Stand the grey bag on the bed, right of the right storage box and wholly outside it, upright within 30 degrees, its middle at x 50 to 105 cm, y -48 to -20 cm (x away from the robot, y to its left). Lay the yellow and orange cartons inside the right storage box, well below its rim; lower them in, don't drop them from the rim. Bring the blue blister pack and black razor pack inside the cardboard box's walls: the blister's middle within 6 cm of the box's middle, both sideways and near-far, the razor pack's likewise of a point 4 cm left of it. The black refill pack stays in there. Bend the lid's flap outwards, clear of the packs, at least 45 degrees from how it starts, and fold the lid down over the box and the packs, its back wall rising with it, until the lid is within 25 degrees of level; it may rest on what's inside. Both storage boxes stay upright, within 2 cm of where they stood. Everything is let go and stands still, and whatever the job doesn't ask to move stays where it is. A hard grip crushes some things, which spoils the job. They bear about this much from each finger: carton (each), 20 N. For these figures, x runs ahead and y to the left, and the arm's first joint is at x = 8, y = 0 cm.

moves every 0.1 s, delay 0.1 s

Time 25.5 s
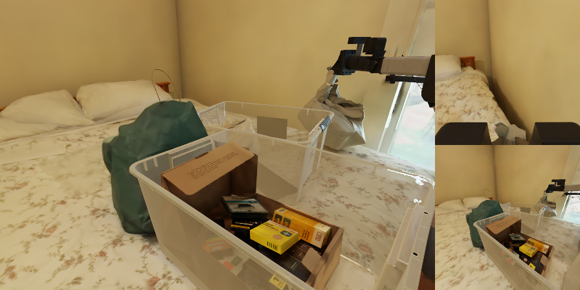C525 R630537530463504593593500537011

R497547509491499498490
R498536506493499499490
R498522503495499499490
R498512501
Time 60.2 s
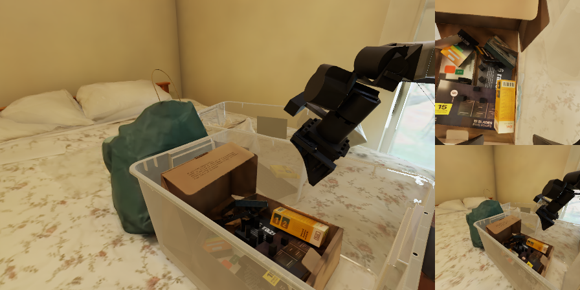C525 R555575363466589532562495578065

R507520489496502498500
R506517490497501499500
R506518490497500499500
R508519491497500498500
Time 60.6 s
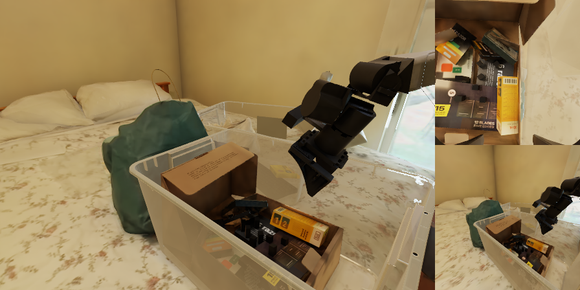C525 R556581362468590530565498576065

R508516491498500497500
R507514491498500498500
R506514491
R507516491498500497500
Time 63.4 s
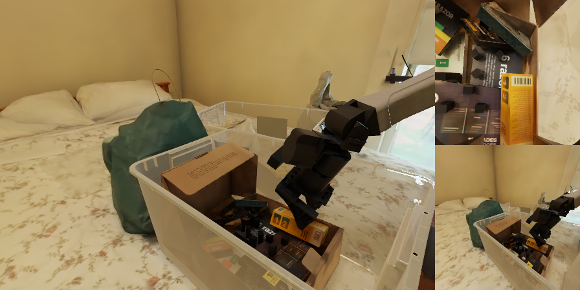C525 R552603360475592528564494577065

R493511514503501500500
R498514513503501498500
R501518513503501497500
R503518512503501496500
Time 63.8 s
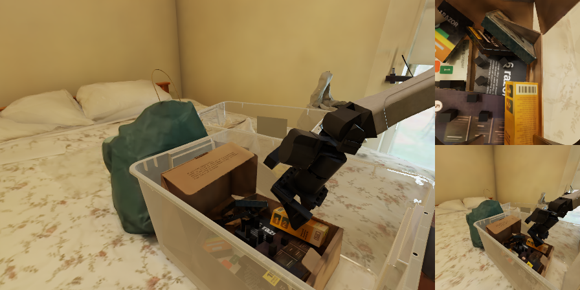C525 R549604361471591529564497577065

R505519512503501495500
R504519512503501496500
R504518512503502496500
R505515512503502496500
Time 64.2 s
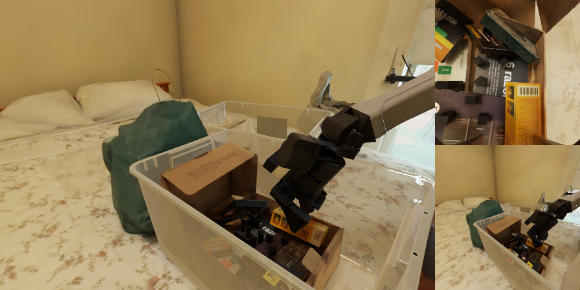C525 R549606361471591529564497577065

R504513512503502496500
R503512512503502497500
R503511512503502497500
R503511512503502496500
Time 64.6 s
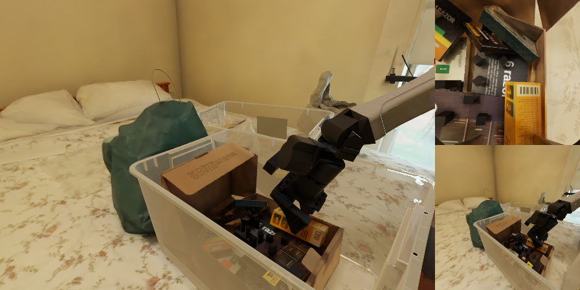C525 R549607361471591529564496577065

R503509510503501497500
R502507507502500498500
R502505505
R502505503
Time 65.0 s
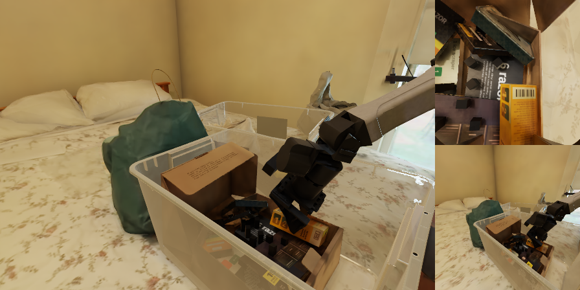C525 R550608364473591531565493576065

R501504502
R501503500
R501502500
R501502500
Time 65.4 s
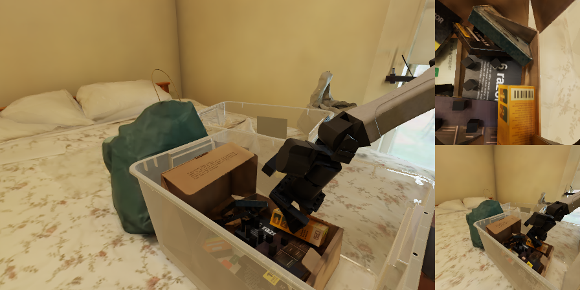C525 R550609364473591532564492576065

R501502500
hold
R498501497
R496500494
R493498491
R490497489
R489496487
R487495486
R486494486498501503500
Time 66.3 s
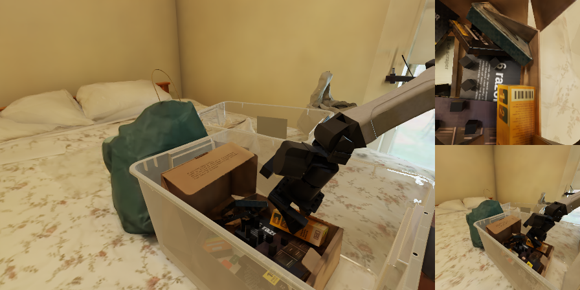C525 R550610364477591533564489576065

R485493484498501503500
R483492481497501504500
R482491481497500505500
R483491481496500506500
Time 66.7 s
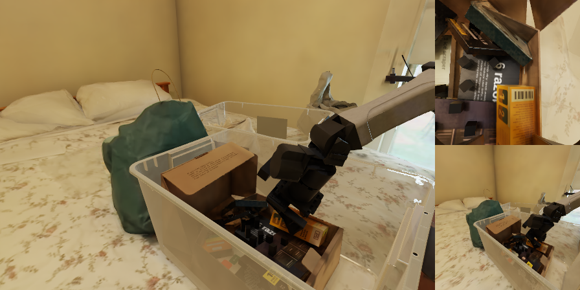C525 R550610364480591535564485575065

R483491482496500507500
R484491482496500507500
R484491482496500507500
R484491482495500507500
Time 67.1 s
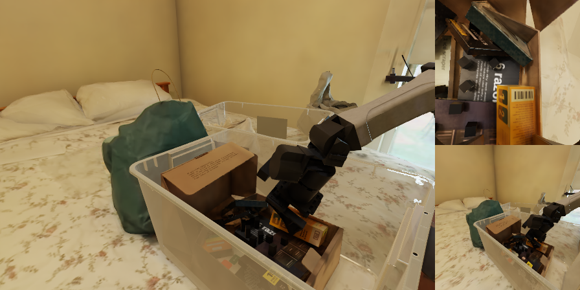C525 R549610364480591536564485575066

R484491482495500506500
R484491482495499506500
R484491482495499507500
R484491482495499507500
R484484481494499508500
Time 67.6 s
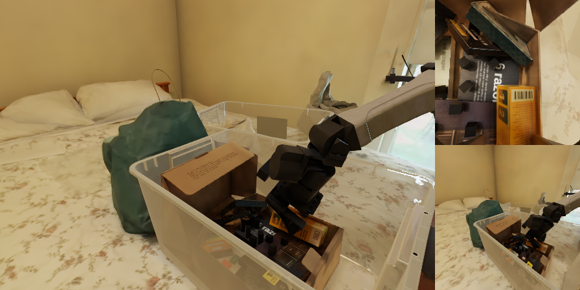C525 R549610364480591536564485575066

R483477480492500509500
R486474484491500510508
R489471487489500512508
R491473488490499511500
R495476491492499510500
R496478491494499508500
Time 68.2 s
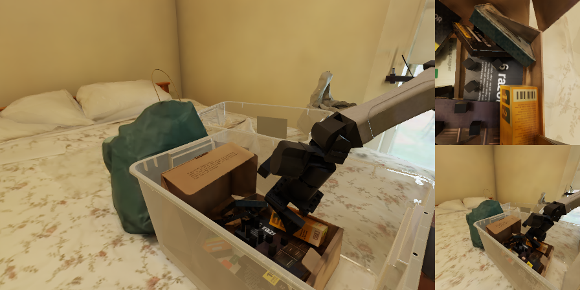C525 R549609364477592532565491575074

R496479491495499507500
R495479491496499506500
R495479491496499506500
R495479491496499506500
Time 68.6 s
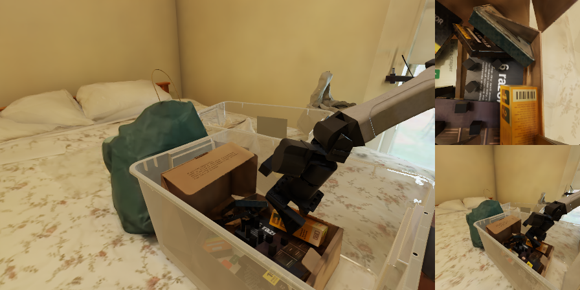C525 R549609364475592531566493575073

R495479491496499506500
R495481492497499505500
R496484494498499505500
R497490496499500503500
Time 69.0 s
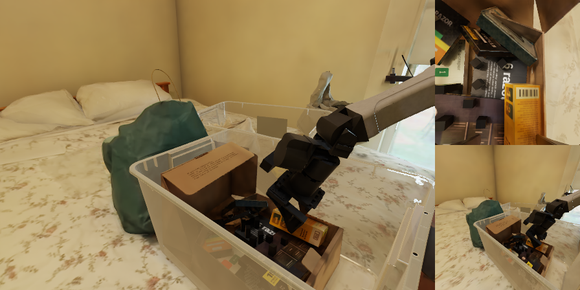C525 R548606362472592527565497576073

R498495498
hold
hold
hold
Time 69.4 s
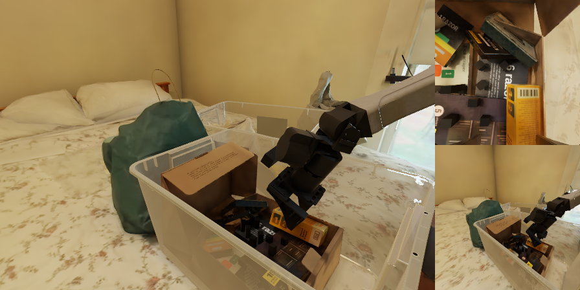C525 R547604362470592527565499576073

R502504502502500498495
R504507503504500497495
R505509504505500497495
R506511505505500496500
R507512505505500495500
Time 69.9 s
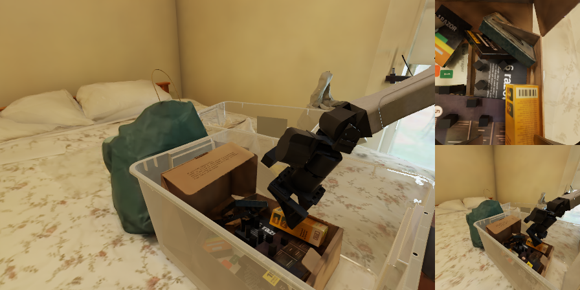C525 R548604362471592528566498575066

R507515504505500495500
R507518503504499496500
R507519503504499496500
R507518502503499495500
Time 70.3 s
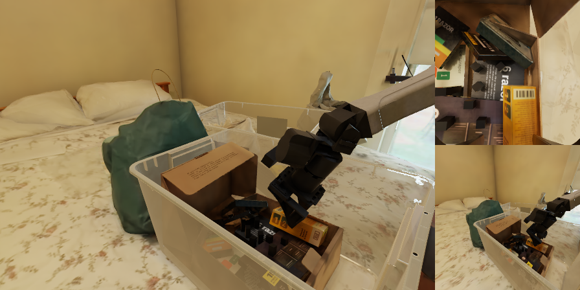C525 R548605363471591529566497575064

R506515502503499496500
R504513501503499496500
R505514501503499496500
R505513502503499496500
R505513501503499496500
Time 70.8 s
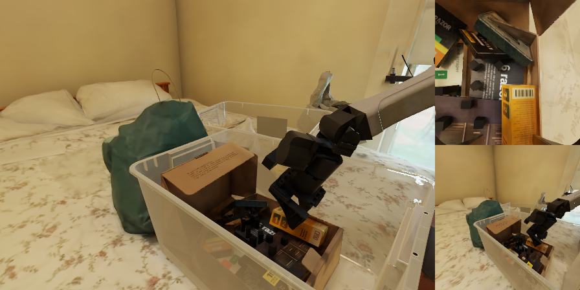C525 R549605363472591530566496575064

R504513501502499496500
R504511501502499497500
R502506501
hold
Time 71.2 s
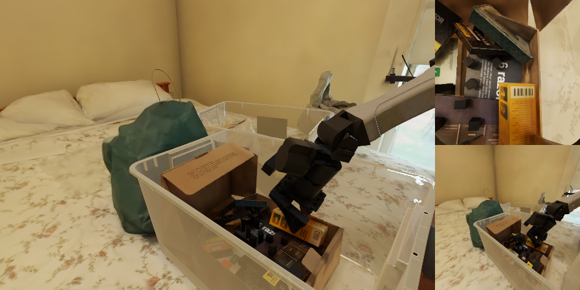C525 R550608363474591531565492575064

hold
hold
R497500497
R495499494
R492497492
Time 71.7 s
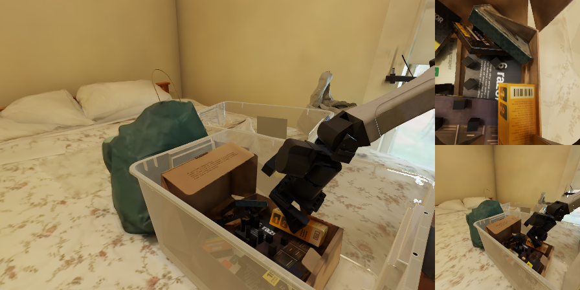C525 R550609364475591533565491575064

R489496489
R489495489497501501500
R488494488497501502500
R486492486496501504500
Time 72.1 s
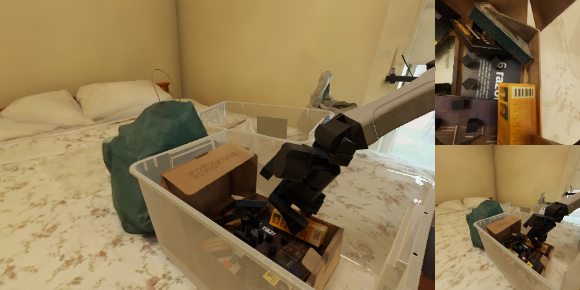C525 R550609363477591535564487576065

R485492485496501504500
R484491484495501505500
R483491483495501505500
R484492483495501505500
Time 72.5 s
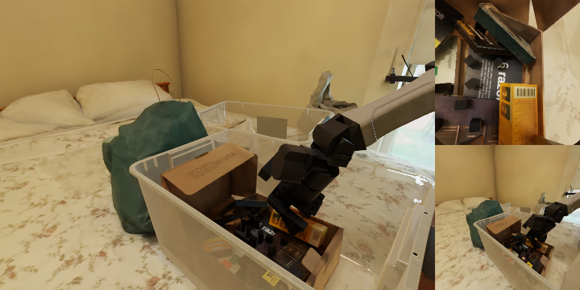C525 R549609363478591536564485576066

R485492485495502504500
R487493487495502504500
R488493488494502504500
R489493488494501504500
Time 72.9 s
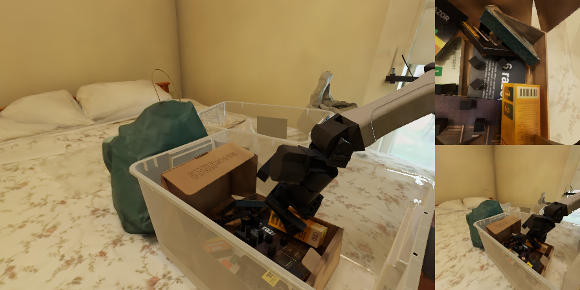C525 R548608361478590536564485576066

R489493488495501505500
R489493488495501505500
R491494489495501504500
R493496491495501503500
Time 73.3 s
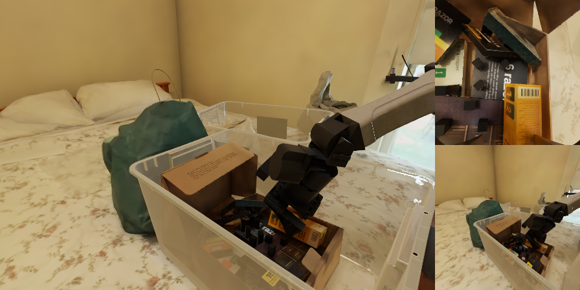C525 R546607360476591535565488575066

R497499496
hold
R501501502
R501501502
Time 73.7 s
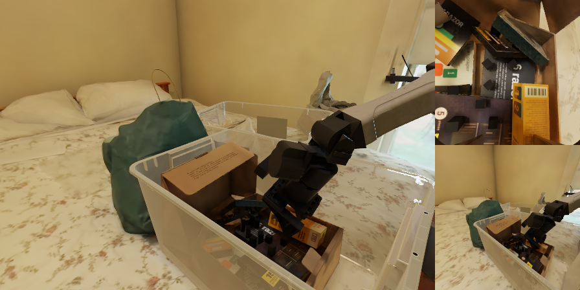C525 R545606358474591532565492575066

R501501502
R501501502
R501501502
R501501502
R501501502
R501501501
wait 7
R502495501
R502489502
R505488507
R503487511501501502500
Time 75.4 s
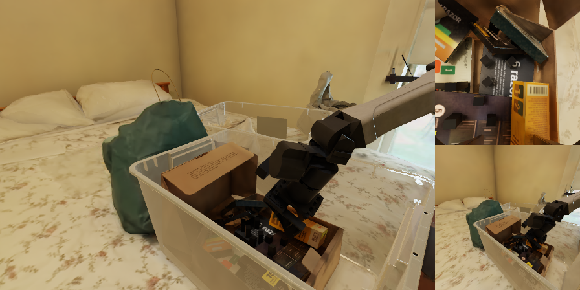C525 R546607358476592531565491575066

R504487515502502502500
R505487516503502502500
R507488516503502502500
R508488516503501502500
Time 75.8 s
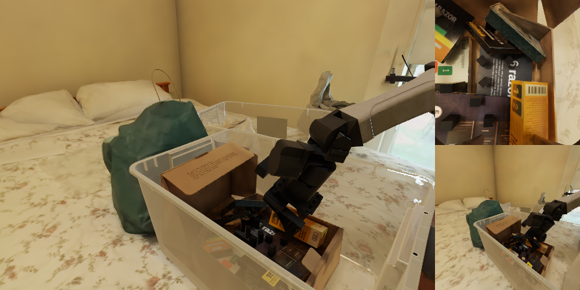C525 R546607359477593530566492575066

R508488515503500503500
R507488516503500503500
R507488514504499502500
R506487512504499502500
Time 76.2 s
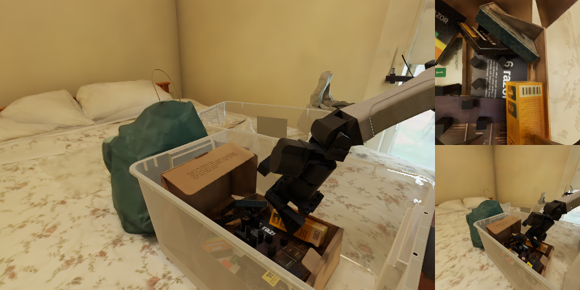C525 R548608361477593529567493574066

R505486510504499502500
R504486510504499502500
R504486510504499502500
R504486510504499502500
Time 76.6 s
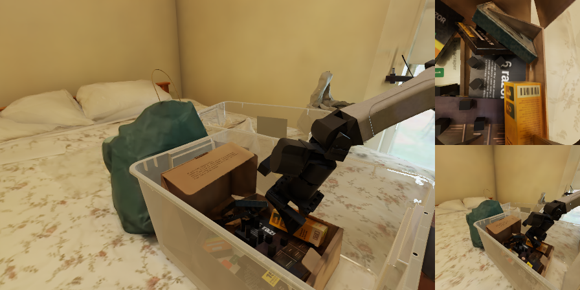C525 R548608362477593529567493574066

R502487509504500502500
R500490507503500502500
R500495505503500501500
R501499503
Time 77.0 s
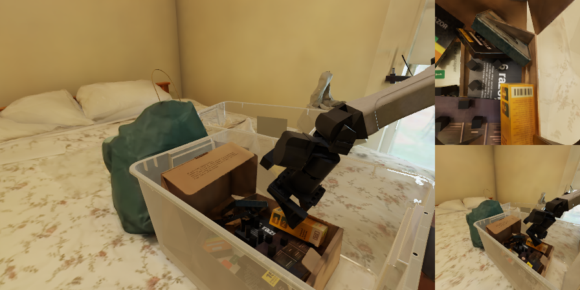C525 R549604363475592531567493574066

R501501502
hold
hold
hold
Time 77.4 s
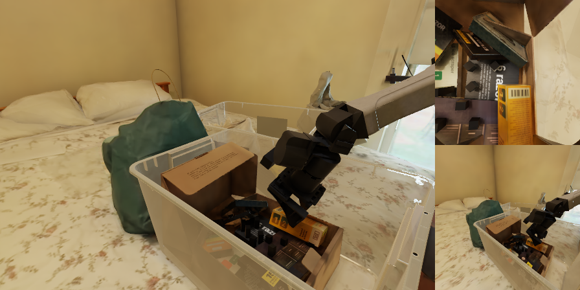C525 R549604364476591532567492574066

hold
R500504499
R500507500
R501509500
R502509500
R501510500
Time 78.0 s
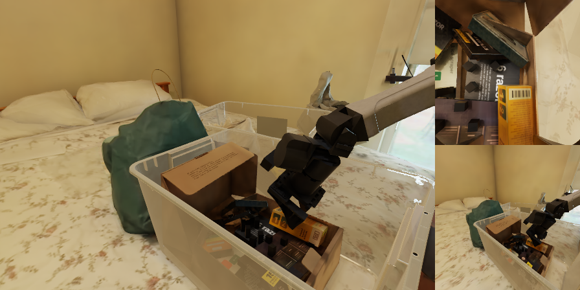C525 R549606364475591533567492574066

R501511500
R500508500
R501507500
R501506500
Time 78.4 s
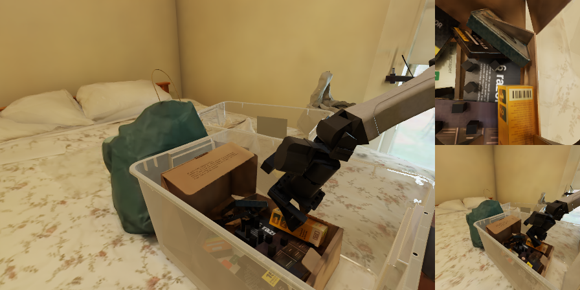C525 R549608364474591533567492574066

R501506500
R501506500
R501505500
R501505500
R501505500
R501505500
R501504500
R501504500
R501504500
R501504499
R501504499
R500502499
hold
